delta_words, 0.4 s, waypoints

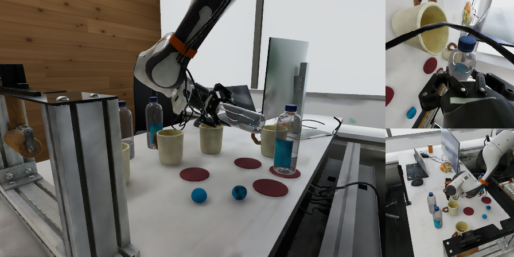R 132 146 740, 85 49 18, 44 -86 26, 66. Camera 303, 0 25 97, 100 0 0

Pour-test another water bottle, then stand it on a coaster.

R left 8 down 35 near 15 tipaway 32 cw 12 tipleft 13 close 21
